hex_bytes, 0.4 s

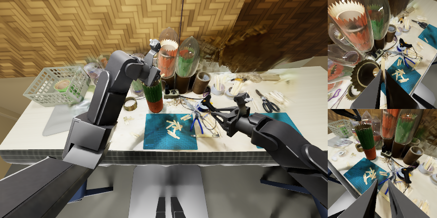R 203 360 198, -49 53 69, 82 0 58, 23. L -27 310 347, 50 70 50, 71 -1 -70, 8. Base. Camera 614, 0 86 51, 100 0 0

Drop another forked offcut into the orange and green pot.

800800800800800800C167AF6D6804855806798FFF800800800
